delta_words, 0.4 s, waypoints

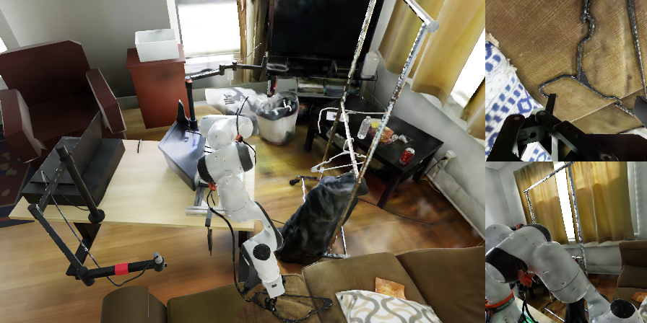R 160 1370 525, 25 95 -17, 50 2 87, 84. Camera 1560, 0 70 72, 100 0 0

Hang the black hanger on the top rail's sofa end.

R left 4 down 16 near 8 ccw 1 tipright 1
